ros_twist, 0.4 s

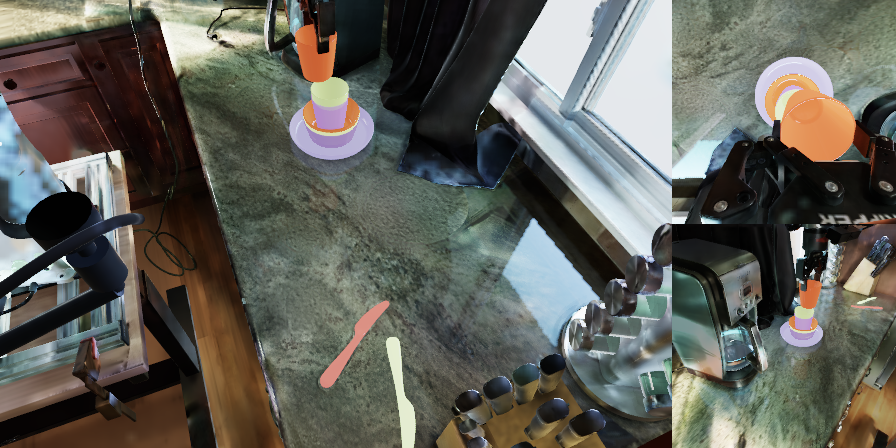R 556 60 227, 0 -2 -100, 0 100 -2, 76. Camera 337 -672 679, 20 57 -80, 94 -34 -1

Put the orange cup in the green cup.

twist: {linear: {x: 0.025, y: -0.018, z: -0.012}, angular: {x: 0.00, y: 0.00, z: 0.00}}
gripper: {position: 0.036}
